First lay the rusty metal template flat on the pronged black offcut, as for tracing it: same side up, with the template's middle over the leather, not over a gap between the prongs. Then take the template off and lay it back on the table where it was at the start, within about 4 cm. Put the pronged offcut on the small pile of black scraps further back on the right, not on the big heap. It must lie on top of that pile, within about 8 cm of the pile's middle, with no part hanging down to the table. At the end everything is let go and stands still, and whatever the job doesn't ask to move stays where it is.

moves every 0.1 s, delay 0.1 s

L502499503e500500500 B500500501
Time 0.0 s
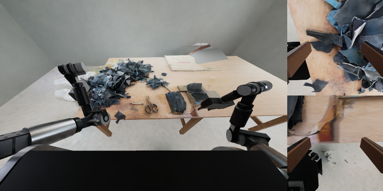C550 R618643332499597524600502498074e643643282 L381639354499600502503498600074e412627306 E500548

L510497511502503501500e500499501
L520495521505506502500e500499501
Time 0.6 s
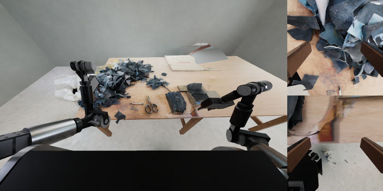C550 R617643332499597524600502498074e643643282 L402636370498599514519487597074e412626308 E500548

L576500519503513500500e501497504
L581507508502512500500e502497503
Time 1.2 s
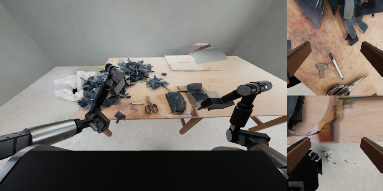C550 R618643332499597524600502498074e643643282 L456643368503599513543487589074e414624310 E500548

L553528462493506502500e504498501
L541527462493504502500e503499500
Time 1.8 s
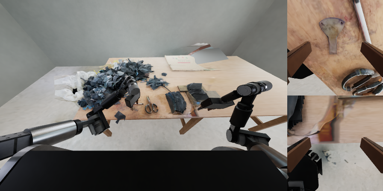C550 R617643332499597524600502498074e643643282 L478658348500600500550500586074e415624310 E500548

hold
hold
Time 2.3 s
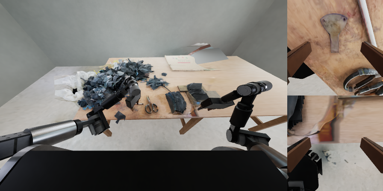C550 R617643332499597524600502498074e643643282 L478658348500600500550500586074e416624310 E500548

L501506499500499500460
L501506498500499500480
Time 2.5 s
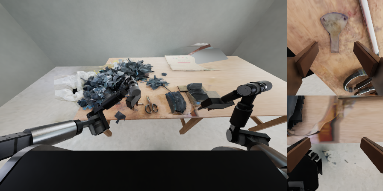C550 R617643332499597524600502498074e643643282 L478659348500600500550500587039e416624309 E500548

L501505498500499500493e493498504
L500505499e491497505
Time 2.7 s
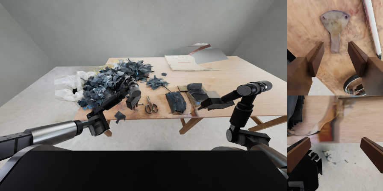C550 R617643332499597524600502498074e643643282 L479660347500600500549500587033e415624310 E500548

L499504500
L500503499
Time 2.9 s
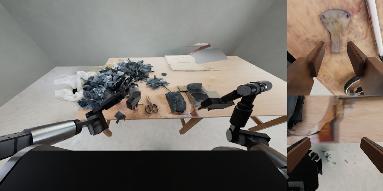C550 R617643332499597524600502498074e643643282 L479661347500600500549500587032e414624310 E500548

L500503499500499500500
L501503499
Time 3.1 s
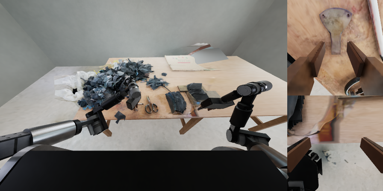C550 R617643332499597524600502498074e643643282 L479662347500600500548500587032e414625310 E500548

L500502499
L500502500
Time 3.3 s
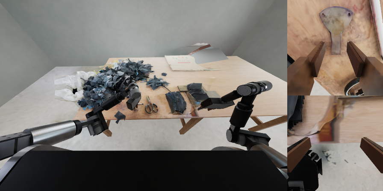C550 R617643332499597524600502498074e643643282 L479662347500600500548500588032e413625310 E500548

L500502500e496497503
L500502500e495497503
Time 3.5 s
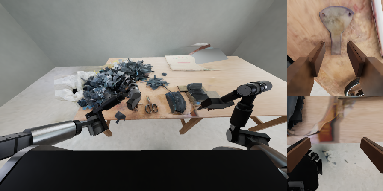C550 R617643332499597524600502498074e643643282 L479663347500600500548500588032e413625310 E500548

L499502501
L499502500
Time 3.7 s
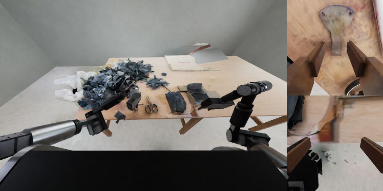C550 R617643332499597524600502498074e643643282 L479663347500600500548500588032e412624310 E500548

L500502500
L500502500
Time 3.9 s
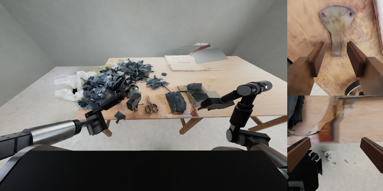C550 R617643332499597524600502498074e643643282 L479664347500600500548500588032e412625310 E500548

L500502500
L500502500
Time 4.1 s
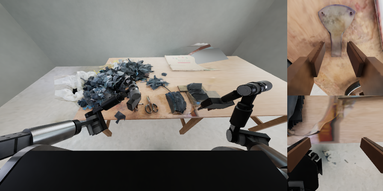C550 R617643332499597524600502498074e643643282 L479664347500600500548500588032e412625310 E500548

L500502500
L500502500
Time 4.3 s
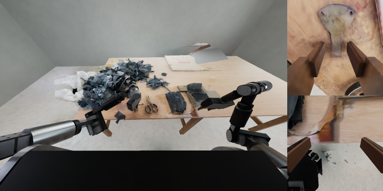C550 R617643332499597524600502498074e643643282 L479665347500600500548500588032e412625310 E500548

L499502500
hold
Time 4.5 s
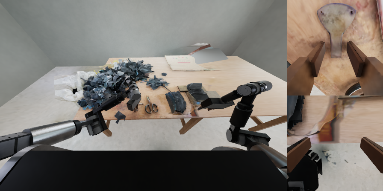C550 R617643332499597524600502498074e643643282 L479665347500600500548500588032e412625310 E500548

hold
hold
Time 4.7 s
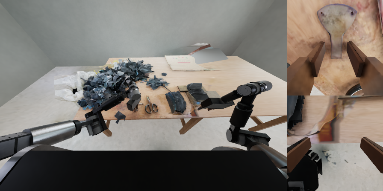C550 R617643332499597524600502498074e643643282 L479665347500600500548500588032e412625310 E500548

hold
L500500500500500500468
L500500500500500500468
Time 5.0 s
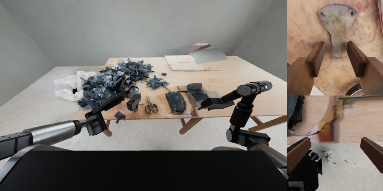C550 R617643332499597524600502498074e643643282 L479665347500600500548500588017e412625310 E500548

L500500500500500500484
L500500500500500500484
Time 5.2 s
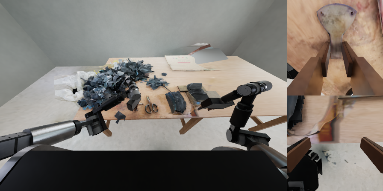C550 R617643332499597524600502498074e643643282 L479665347500600500548500588017e412625310 E500548

L500500500500500500484
L500494500
L500488500
L501485501
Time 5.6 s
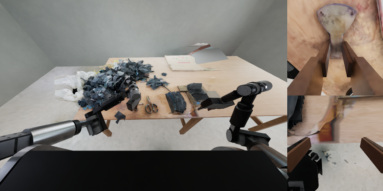C550 R617643332499597524600502498074e643643282 L478663347500600500548500587017e412624310 E500548

L501485501
L500490500
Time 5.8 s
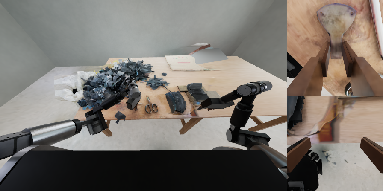C550 R617643332499597524600502498074e643643282 L478660347500600500548500587017e413623311 E500548

L500496500
hold
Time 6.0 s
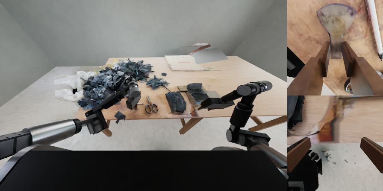C550 R617643332499597524600502498074e643643282 L478659347500600500548500587017e413623311 E500548

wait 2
L497499498e498502499
L486501492499501500490e490510495
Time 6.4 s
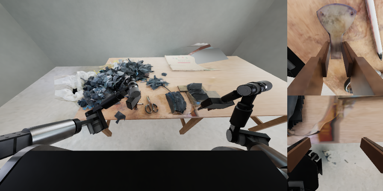C550 R617643332499597524600502498074e643643282 L478659346500600500548500587017e412624311 E500548

L473504485499503500490e481520490
L463505480500505499490e474526484
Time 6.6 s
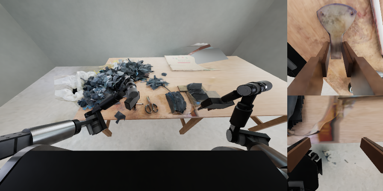C550 R618643332499597524600502498074e643643282 L472659343500600500550500586017e409627309 E500548

L457505476500505499490e470529481
L455505474500504500490e470527479
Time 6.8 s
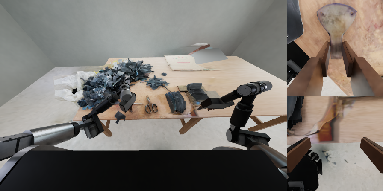C550 R617643332499597524600502498074e643643282 L463660338500600500554500584017e402633305 E500548

L457504475500504500490e472524480
L465503479500503500490e478518483
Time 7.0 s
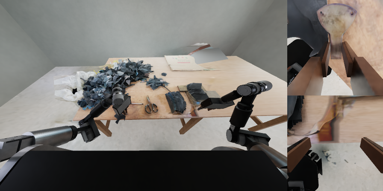C550 R617643332499597524600502498074e643643282 L453661333500600500556500583017e396638301 E500548

L479502487e487510489
L493500495e495503496
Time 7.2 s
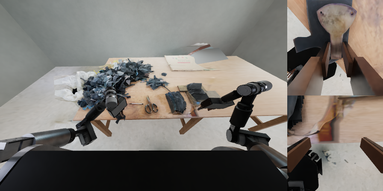C550 R617643332499597524600502498074e643643282 L448662329500600500557500582017e393641298 E500548

hold
hold
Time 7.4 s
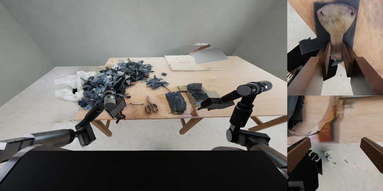C550 R617643332499597524600502498074e643643282 L447662329500600500557500582017e393642298 E500548

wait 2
L500501500
L500502501
L499502501
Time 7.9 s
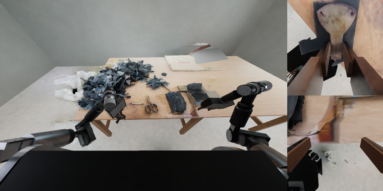C550 R617643332499597524600502498074e643643282 L447662329500600500557500582017e392642298 E500548

L499502501
L500502501
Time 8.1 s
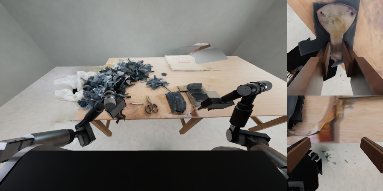C550 R617643332499597524600502498074e643643282 L447662330500600500557500582017e392642298 E500548

L500502500e505503495
L500502500e505504494
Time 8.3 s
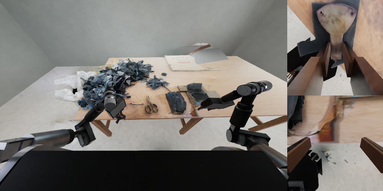C550 R617643332499597524600502498074e643643282 L447663330500600500557500582017e392642297 E500548

L501503499
L500502500
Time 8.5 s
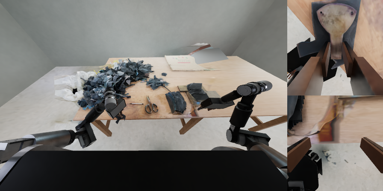C550 R617643332499597524600502498074e643643282 L447663330500600500557500582017e393643296 E500548

L500502500
L500502500
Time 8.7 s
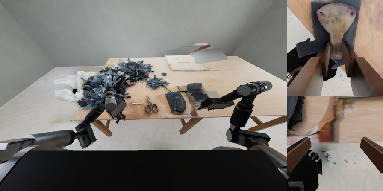C550 R617643332499597524600502498074e643643282 L447664330500600500557500582017e393643296 E500548

L500503500
hold
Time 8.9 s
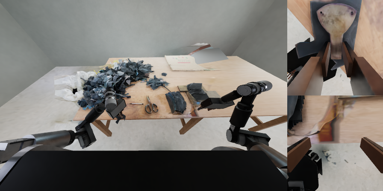C550 R617643332499597524600502498074e643643282 L447664330500600500557500582017e393643296 E500548

hold
Le504502497
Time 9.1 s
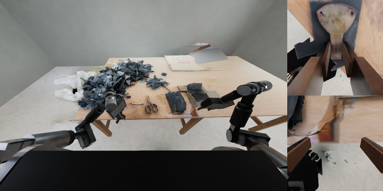C550 R617643332499597524600502498074e643643282 L447664330500600500557500582017e393643296 E500548

Le504502497
hold
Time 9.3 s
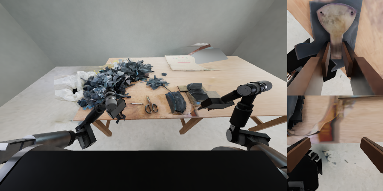C550 R617643332499597524600502498074e643643282 L447665330500600500557500582017e393644295 E500548

hold
L500499500500500500514
L500499500500500500514
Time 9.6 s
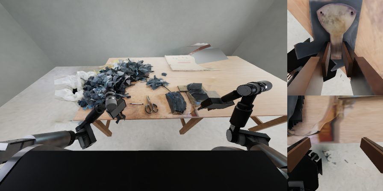C550 R617643332499597524600502498074e643643282 L447665330500600500557500582023e393644295 E500548

L500493500500500500506
L500487500
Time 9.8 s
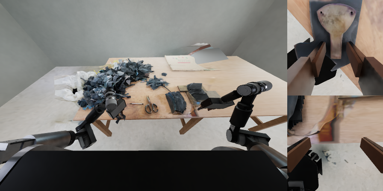C550 R617643332499597524600502498074e643643282 L447664330500600500557500582030e394643296 E500548

L500490501
L500496500
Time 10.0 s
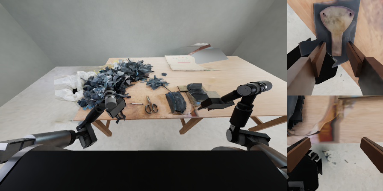C550 R617643332499597524600502498074e643643282 L447661330500600500557500582030e395643296 E500548

hold
hold
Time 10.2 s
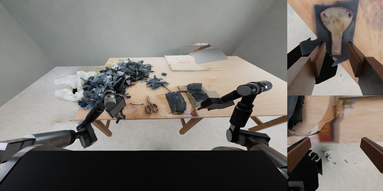C550 R617643332499597524600502498074e643643282 L447661330500600500557500582030e395643296 E500548

hold
L500501500
L500503500
L500503500
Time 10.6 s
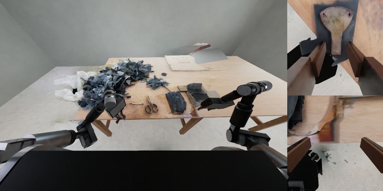C550 R617643332499597524600502498074e643643282 L447662330500600500557500582030e395643296 E500548

L500502500
L500502500
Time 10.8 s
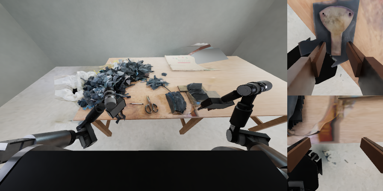C550 R617643332499597524600502498074e643643282 L447662330500600500557500582030e395643296 E500548

L500502500
L500502500
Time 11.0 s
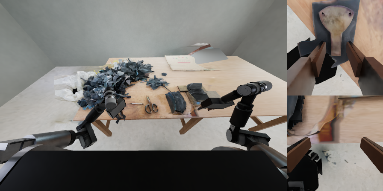C550 R617643332499597524600502498074e643643282 L447663330500600500557500582030e394643296 E500548

L500502500
L500502500
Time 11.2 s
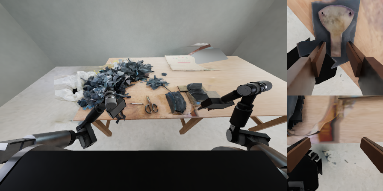C550 R617643332499597524600502498074e643643282 L447663330500600500557500582030e394643296 E500548

L500502500
L499502500
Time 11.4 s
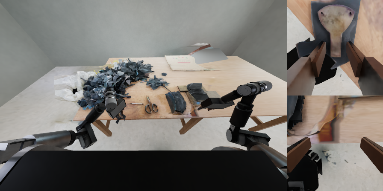C550 R617643332499597524600502498074e643643282 L447663330500600500557500582030e394643296 E500548

L499503500
L500503500
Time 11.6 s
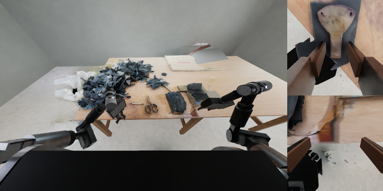C550 R617643332499597524600502498074e643643282 L447664330500600500557500582030e394644295 E500548

hold
hold
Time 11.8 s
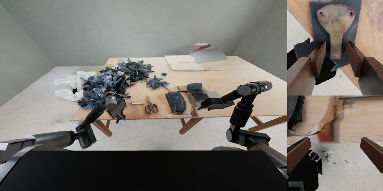C550 R617643332499597524600502498074e643643282 L447665330500600500557500582030e393644295 E500548

hold
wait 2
L500500500500501500470
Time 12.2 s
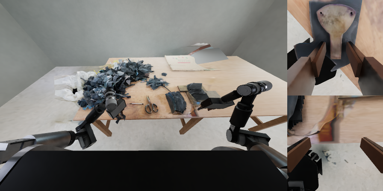C550 R617643332499597524600502498074e643643282 L447665330500600500557500582030e393644295 E500548

L500500500500501500470
L500500500500500500484
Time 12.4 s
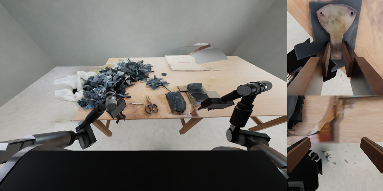C550 R617643332499597524600502498074e643643282 L447665330500600500558500582017e393644295 E500548

L500500500500500500484
L500500500500500500484
L500494500
L500488500
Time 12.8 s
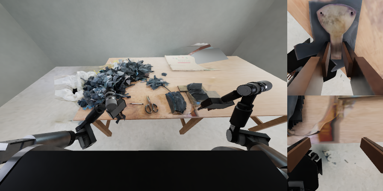C550 R617643332499597524600502498074e643643282 L447664330500600500558500582017e394643296 E500548

L501485500
L501485500
